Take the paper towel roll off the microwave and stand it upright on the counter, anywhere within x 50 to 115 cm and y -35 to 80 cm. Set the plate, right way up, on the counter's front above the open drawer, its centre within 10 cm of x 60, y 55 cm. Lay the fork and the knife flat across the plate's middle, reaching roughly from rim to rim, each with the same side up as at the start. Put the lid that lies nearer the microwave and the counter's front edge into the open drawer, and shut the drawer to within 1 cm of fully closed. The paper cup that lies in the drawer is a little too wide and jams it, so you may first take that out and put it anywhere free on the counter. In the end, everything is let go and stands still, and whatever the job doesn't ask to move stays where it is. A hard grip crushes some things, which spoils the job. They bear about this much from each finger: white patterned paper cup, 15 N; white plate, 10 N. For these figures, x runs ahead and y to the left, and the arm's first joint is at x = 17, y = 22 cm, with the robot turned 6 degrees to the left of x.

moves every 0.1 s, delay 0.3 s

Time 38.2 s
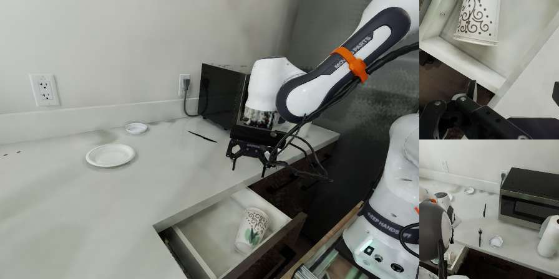C526 R540594383505600497406505533088e625455353

R524515465503507489500e492501498
R522511472503506490500e494501498
R520508478503505492500e497500498
R516504485502504494500e500500498
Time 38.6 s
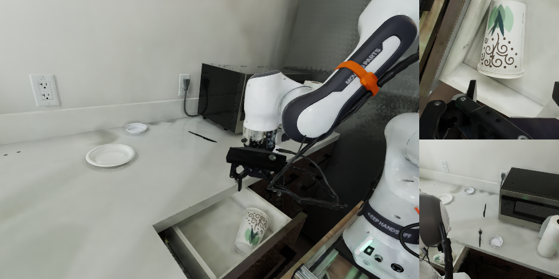C526 R544600370515599497410515540088e621455353

R513501491501503495500e502500498
R511499495501502496500
R509498496501501496500
R509497497501501497500
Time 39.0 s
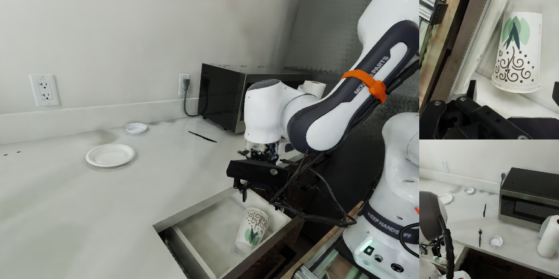C526 R547604363520598498413519545088e618456353

R509497497501501497500
R507497498
R505497499
R502497500
